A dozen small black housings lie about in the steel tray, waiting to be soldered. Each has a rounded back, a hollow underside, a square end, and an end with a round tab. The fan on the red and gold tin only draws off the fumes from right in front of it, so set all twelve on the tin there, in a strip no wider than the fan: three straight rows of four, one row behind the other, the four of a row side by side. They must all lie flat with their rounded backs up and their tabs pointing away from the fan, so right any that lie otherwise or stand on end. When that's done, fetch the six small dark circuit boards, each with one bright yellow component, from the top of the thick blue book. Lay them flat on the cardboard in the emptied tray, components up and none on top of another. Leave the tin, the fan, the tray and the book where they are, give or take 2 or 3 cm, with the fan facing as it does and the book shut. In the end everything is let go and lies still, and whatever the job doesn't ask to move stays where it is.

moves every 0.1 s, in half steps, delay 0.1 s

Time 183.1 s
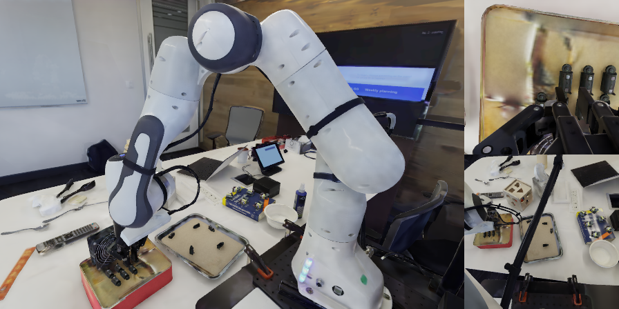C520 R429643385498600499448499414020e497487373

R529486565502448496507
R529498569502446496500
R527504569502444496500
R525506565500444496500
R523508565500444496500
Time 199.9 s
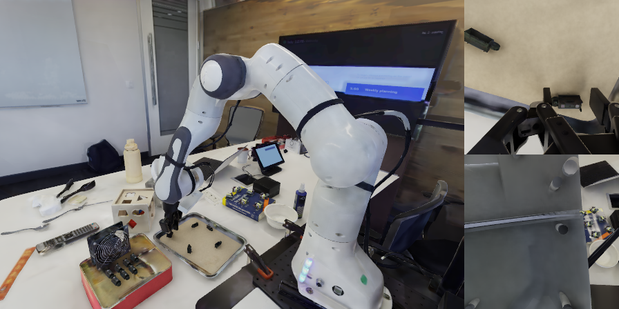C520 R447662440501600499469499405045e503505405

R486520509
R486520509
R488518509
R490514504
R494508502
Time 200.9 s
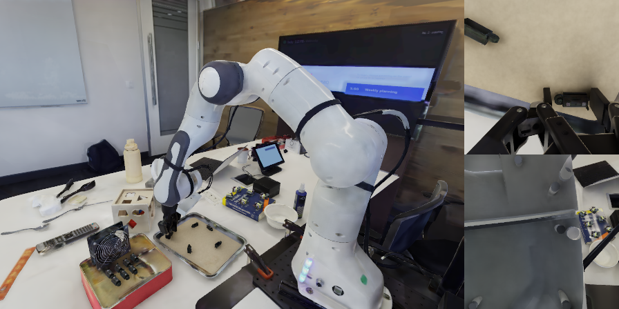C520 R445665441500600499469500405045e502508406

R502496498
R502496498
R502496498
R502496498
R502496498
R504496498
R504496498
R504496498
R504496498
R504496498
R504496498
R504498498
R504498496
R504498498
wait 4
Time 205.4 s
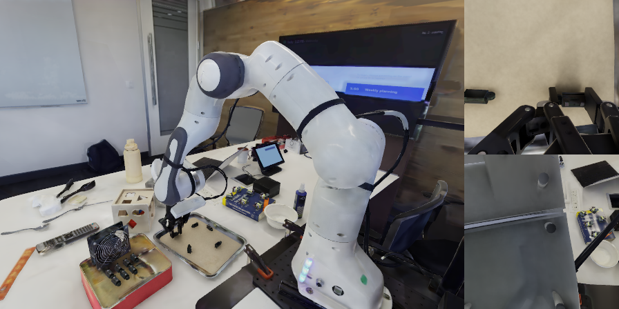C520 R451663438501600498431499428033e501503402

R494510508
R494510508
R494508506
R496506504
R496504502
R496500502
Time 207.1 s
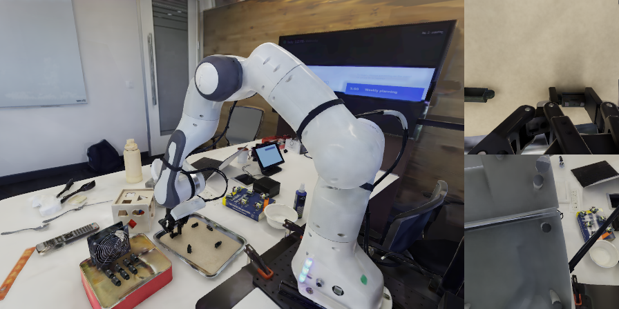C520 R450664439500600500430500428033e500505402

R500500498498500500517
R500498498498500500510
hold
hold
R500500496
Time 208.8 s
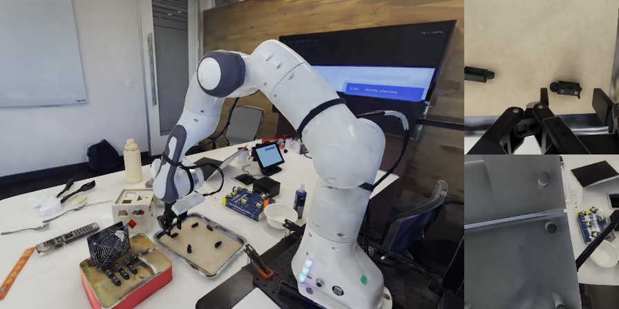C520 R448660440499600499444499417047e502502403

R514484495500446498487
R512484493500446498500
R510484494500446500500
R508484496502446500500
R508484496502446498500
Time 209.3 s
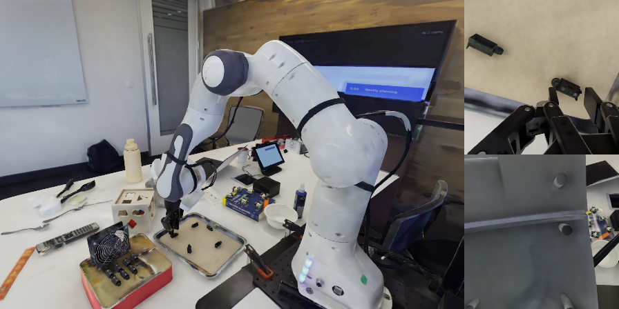C520 R448660440499600499474499403033e505502406

R508484496502446498500
R506484496502446498500
R504486496502444500500
R504486498500444500500
R504488498500444500500
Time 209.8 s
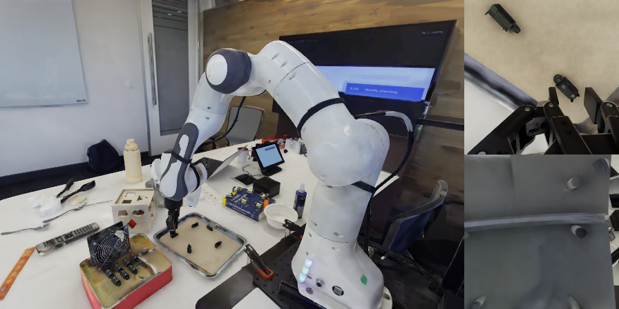C520 R448659440500600499508499400033e507502409

R502490498502446498500
R502490500502446498500
R500492498502446498500
R498494496502444500500
R498496498502444500500
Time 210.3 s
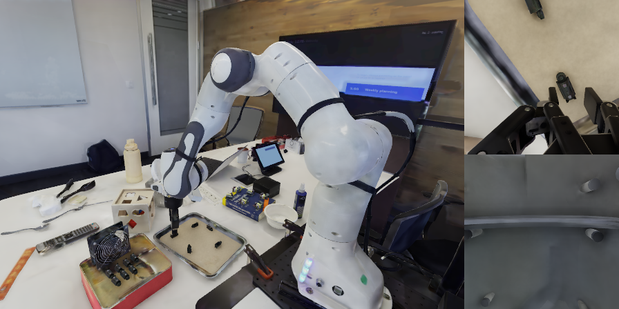C520 R449658440500600499541499409033e510502411

R500498498502444500500
R500500498502444500500
R498502496502446500500
R498502496500460500500
R496504494500476500500
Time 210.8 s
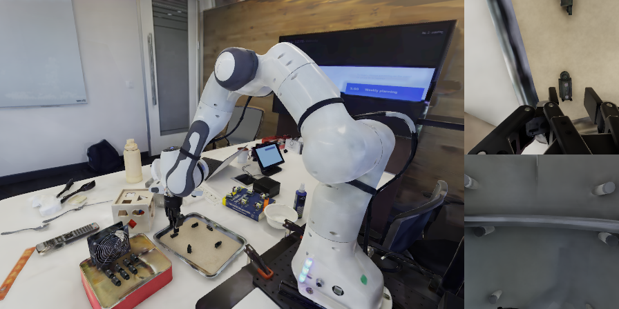C520 R449658441501600499568499426033e512502414

R496506494500488500500
R496506494502494500500
R496506494
R498506494
R498506494
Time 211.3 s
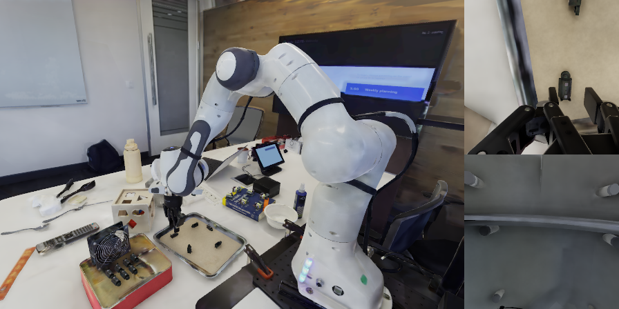C520 R449658440501600499571499430033e513502414

R498504496
R496502498
R496500500
R496500500
hold
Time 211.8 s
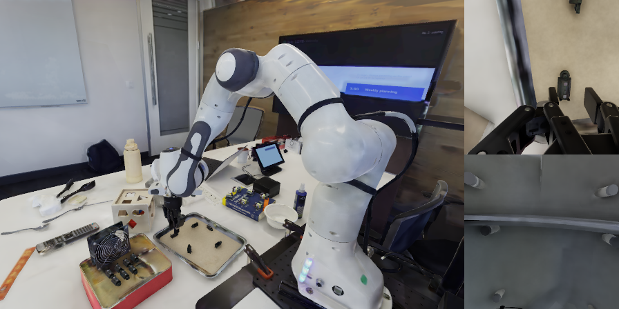C520 R449658440501600500572499430033e512502414

hold
hold
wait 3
R498510504
R496518506
R496520506
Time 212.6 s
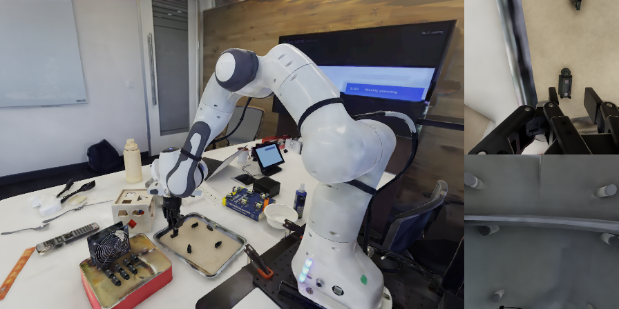C520 R448659440501600500571499430033e512503414

R496522506
R498522504
R498518504
R498516504
R498512504
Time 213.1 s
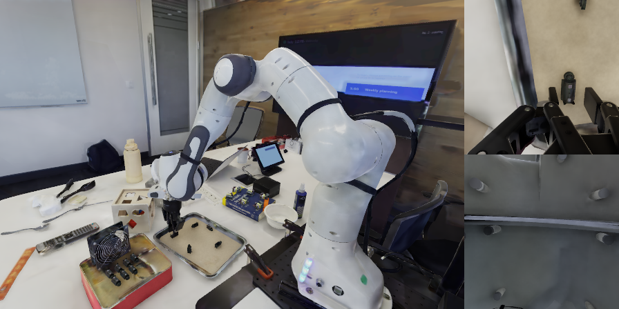C520 R448662440501600499571499430033e511506415

R500510504
R502510502
R502508502
R504508500
R502506502
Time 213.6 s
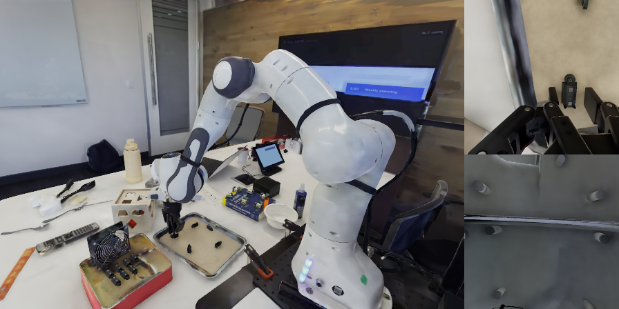C520 R448664440501600499571499430033e511507415

R502506502
R502504502
hold
hold
hold
hold
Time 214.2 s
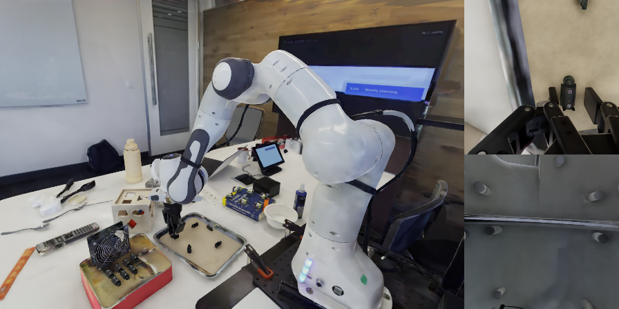C520 R448665440501600500571499430033e510508415

hold
hold
hold
hold
R500500500500500500466
R500500500500500500466
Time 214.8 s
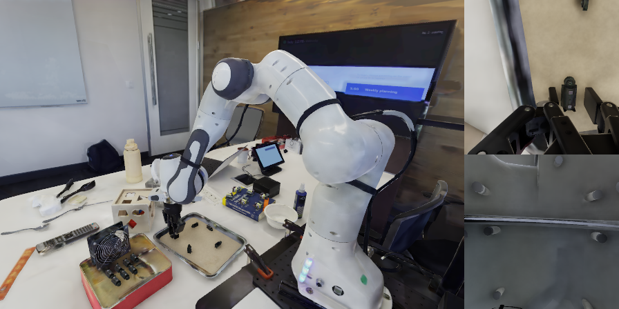C520 R448665440501600500571499430030e510508415

R500500500500500500470
R500500500500500500480
R500500500500500500486
R500500500500500500486
R500500500500500500486
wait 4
R500490500
R500478500
R500464498500516500490
R500450494500530500490
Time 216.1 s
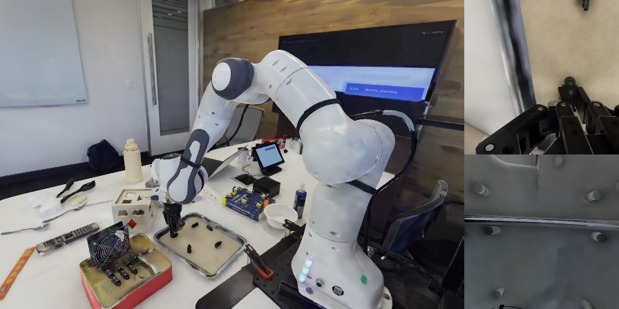C520 R448664440501600500570500429014e510507414

R499436480498544500490
R500426464498550500490
R503422442496554498490
R504422426498554498490
R506426414498556496490
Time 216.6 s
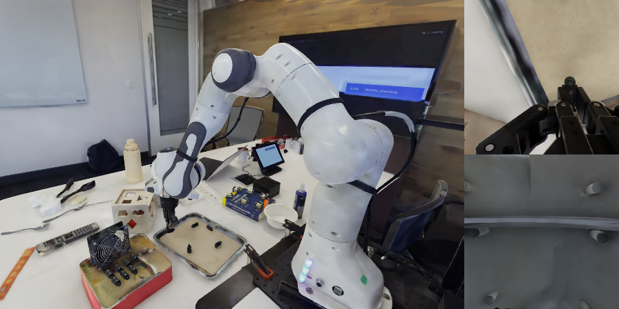C520 R444656437499600500546501411014e509501410

R506432408498556496490
R505438404498556498490
R505444404498556498490
R507452404498558498490
R507456404498558498490
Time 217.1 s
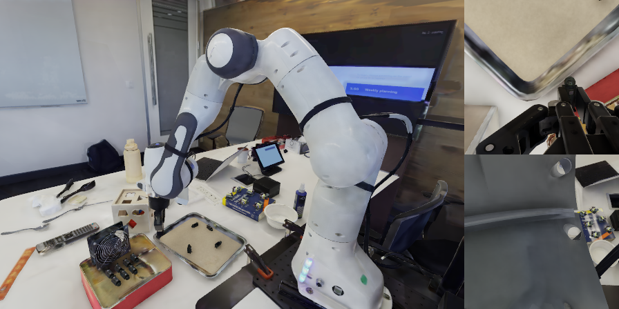C520 R439648420499600500513500401014e505492398

R508460406498558498490
R508464406500556498490
R508468408500556498490
R508472410498556498490
R508478418498558498490
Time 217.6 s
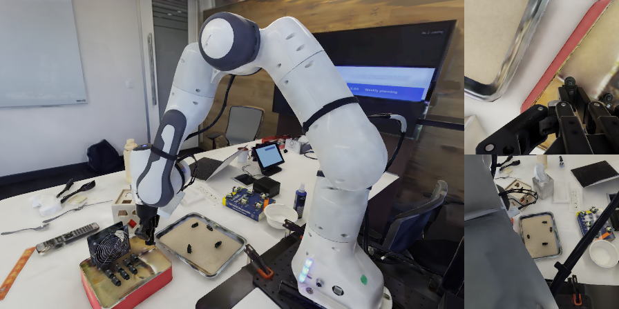C520 R435644403499600500478500402014e501488386

R508482426498558498490
R511490437498558498490
R511498443498558498490
R516496463498542496490
R519508481498526496490
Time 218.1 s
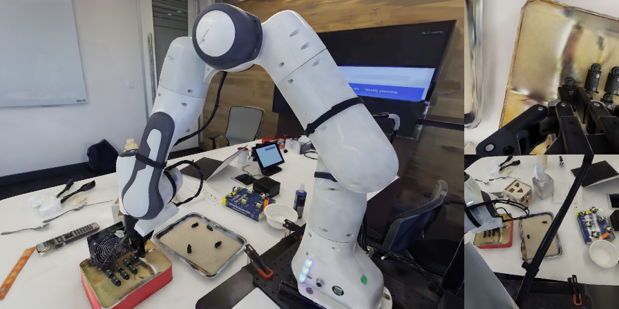C520 R433644390499600500447500415014e498487376

R522518493498516496490
R524526501498512498490
R522528501498510498490
R518528499498506498490
R516524495
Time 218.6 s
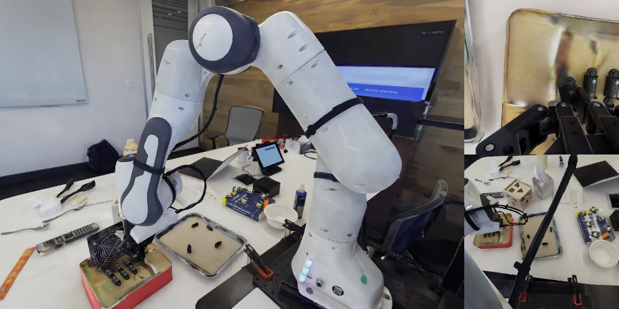C520 R434648390499600501442500419014e497489374

R510520496
R504518498
R502514498
R500514498
R502510498
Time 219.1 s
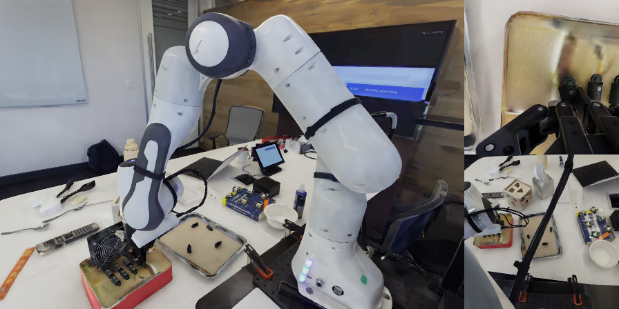C520 R434650390499600501442500419014e496491375

R504508498
R504506498
R506504498
R506504498
R506502498
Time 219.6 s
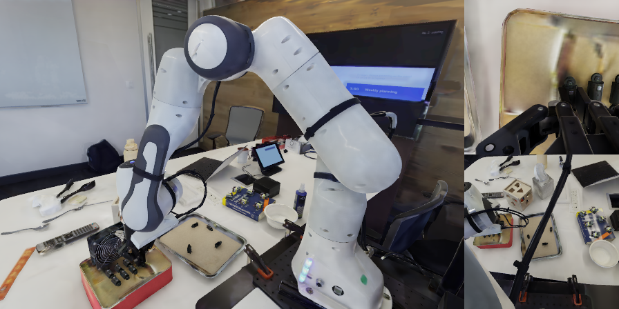C520 R434651390499600500441500419014e495492375

R506502498
R504500498
R504500500
hold
hold
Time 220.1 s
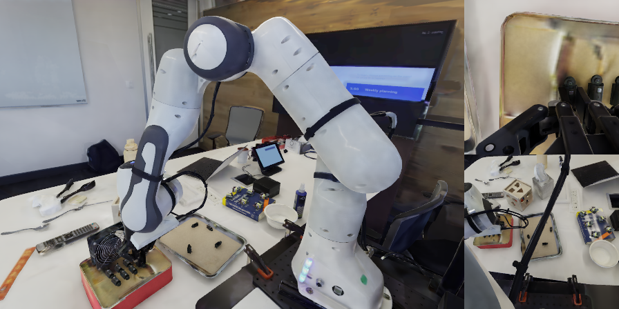C520 R434651389499600500440500420014e495492375

hold
hold
hold
hold
hold
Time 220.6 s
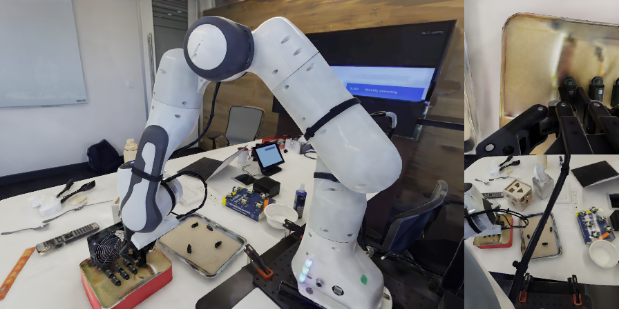C520 R435652389500600500441500419014e495492375

hold
R500498500500500500514
R500498500500500500506
R500498500500500500506
hold
hold
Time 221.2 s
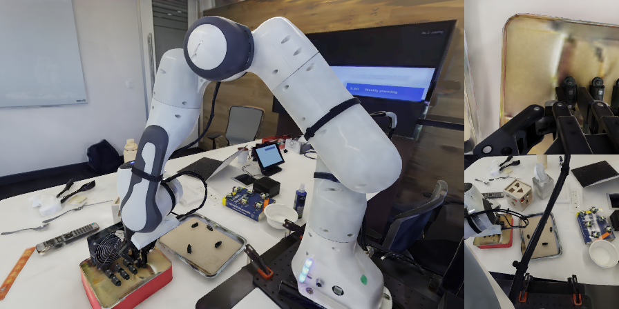C520 R435652389500600500441500419019e495491374

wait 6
R500486500
R500474500
R504452506500496500500
R510432510500492500500
R532438533500478500500
R555452551500466500500
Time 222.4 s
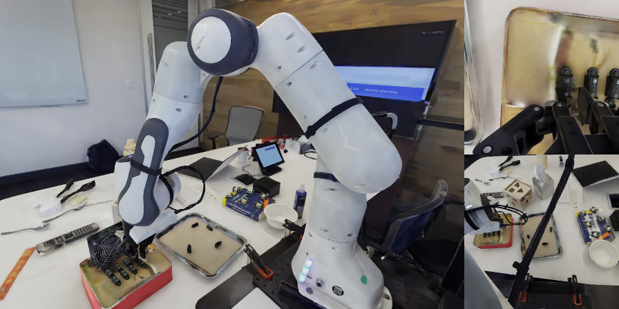C520 R433645391500600500444500417019e498488376

R563470555500466500500
R571486559498464500532
R569494559498462500532
R563496553498460502529
R561498555500460502519
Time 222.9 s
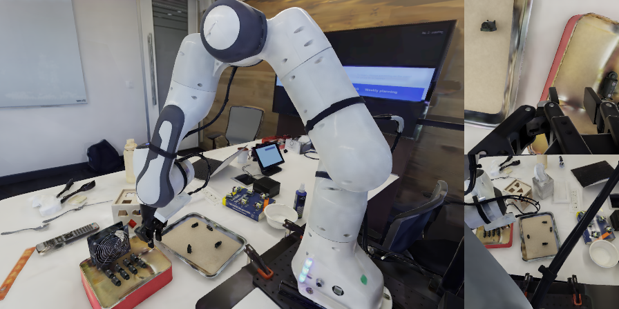C520 R445642405502600500463500407042e504484384

R559498555500458504509
R555500551500460506500
R553502552498460506500
R555504553498458506500
R549504552498460506500
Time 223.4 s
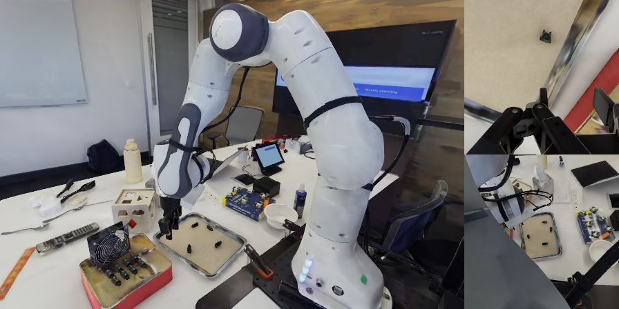C520 R456643419504600499487500401051e510483393

R549508554500460508500
R549512554500458508500
R544514550498460508500
R544520550498460508500
R543526552498458508500
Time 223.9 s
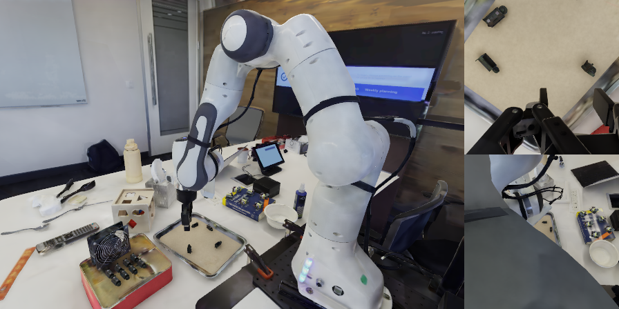C520 R467644432504600500511499401051e517483403

R536530550498460508500
R534536550498460508500
R529540555498460508500
R523542553500460508500
R514544547500462508500
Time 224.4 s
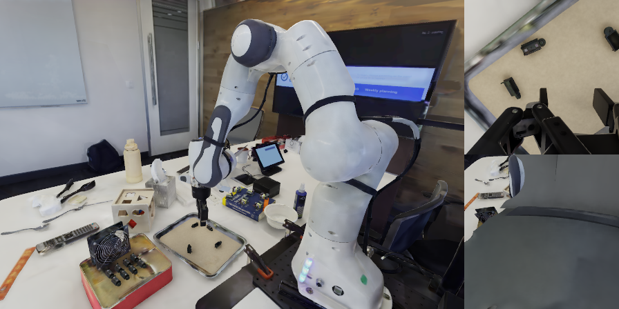C520 R479648444504600500535498406051e523486412

R506542538498464508500
R499540528498468510500
R493536520498472510500
R491530514500478508500
R484526509500478508500
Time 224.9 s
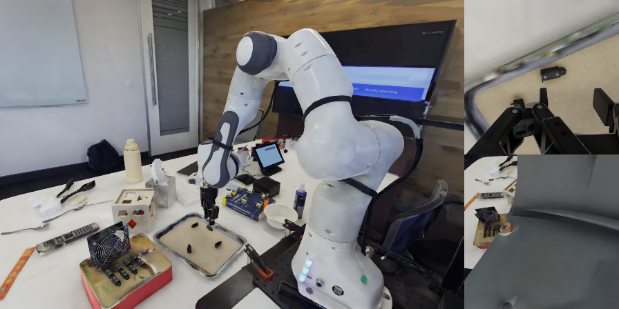C520 R485653451504600499552497414051e527491418

R482526507500478508500
R482526505500476508500
R484526505500476508500
R486528505498476508500
R484524503498482508500
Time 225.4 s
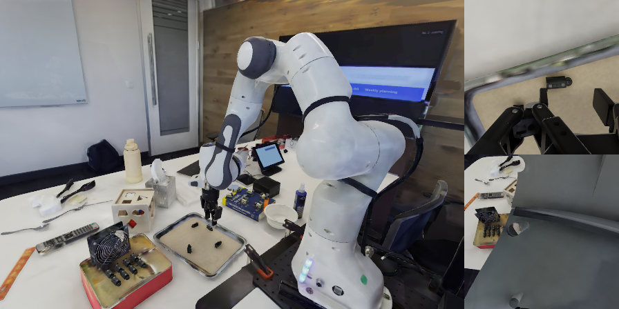C520 R486656453504600500562497422051e528493420

R480520499498488508500
R478516495500492508500
R478512493500494508500
R478510491500496508500
R478510491500496508500
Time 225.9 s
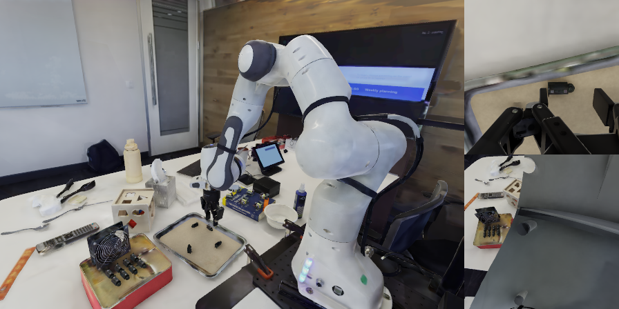C520 R486657454504600500566498425051e529495422

R480510493500498508500
R486508495
R494506498
hold
hold
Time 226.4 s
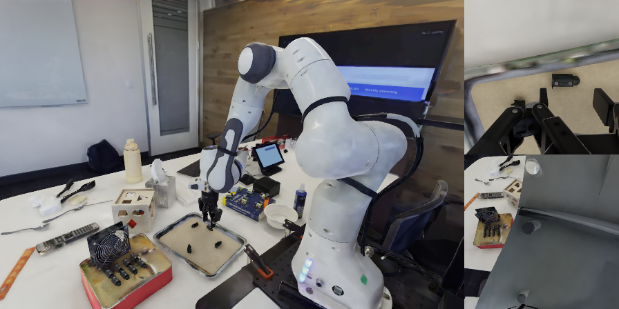C520 R484659453500600500567500426051e529496422

hold
hold
hold
hold
hold
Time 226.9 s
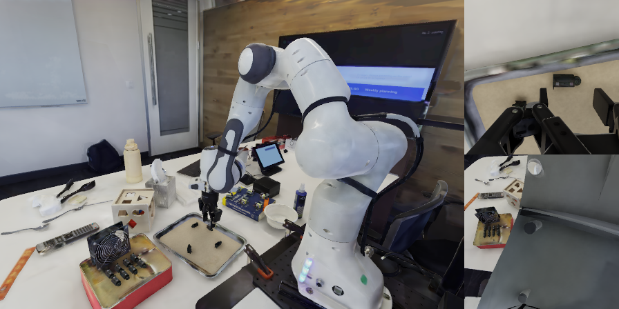C520 R483659453500600500567500425051e529497423

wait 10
R500508502
R498516504
R498518504
R498524506
R498530506
R500530508
R500530508
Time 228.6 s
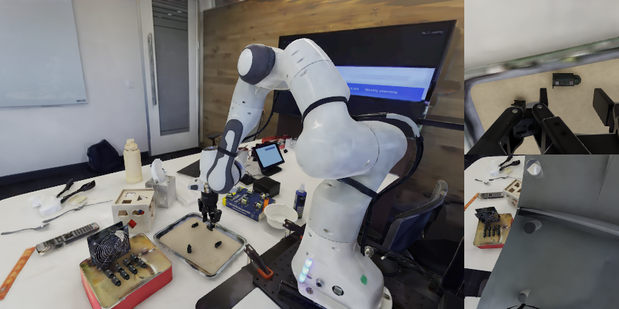C520 R483660453500600500567500426051e529497423

R498528508
R498526508
R498526506
R500524506
R500524506
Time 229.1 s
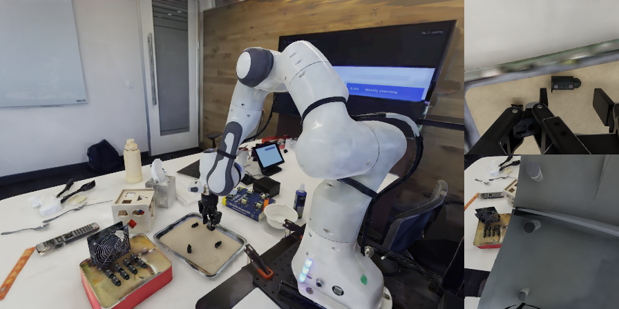C520 R484662452501600499567499426051e528499423

R500522506
R498520508
R498518508
R496518508
R496516508
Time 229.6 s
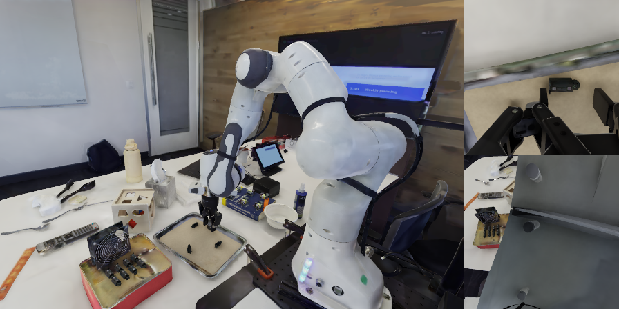C520 R484663452501600499567499425051e527500424

R496516508
R498516506
R498512504
R498506502
hold
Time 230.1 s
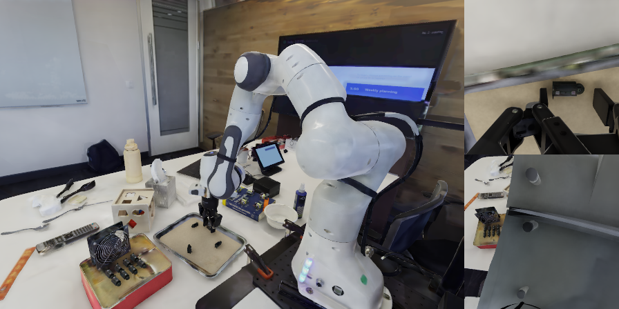C520 R484665453500600500567500425051e527501424

hold
hold
hold
hold
hold
R502496500
hold
hold
R502496500
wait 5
R504498498
R504500496
R504500496
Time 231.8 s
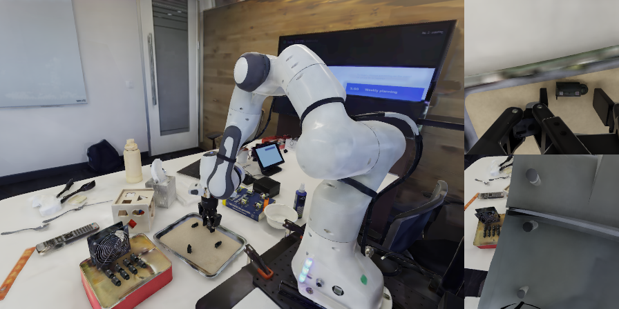C520 R483665453500600500567500425051e527502424

R504500496498500498460
R504500496498500498460
R504500496498500498460
R502500498498500498462
R502500498498500500466
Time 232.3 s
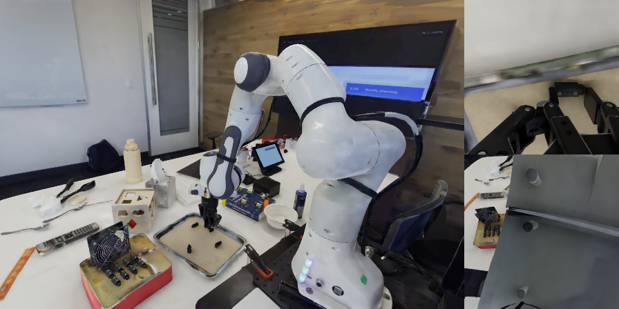C520 R484665453500600500567500425033e527502424

R500500498498500500466
R498500498500500500466
hold
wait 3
R498488498
R500478500
